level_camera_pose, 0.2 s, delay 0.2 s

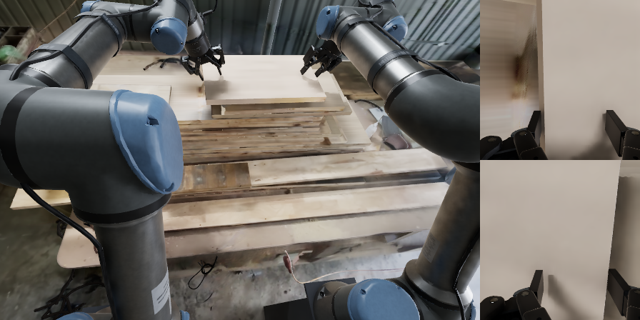R 307 502 756, -36 93 7, 91 33 23, 62. L -58 505 708, 30 93 20, 93 -33 14, 62. Camera 849, 7 82 57, 100 -9 0
R577625439464593507591533523062 L485626427530593520593467514062

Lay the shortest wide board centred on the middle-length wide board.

R581625440464593507591534523062 L493626428531593520593466513062
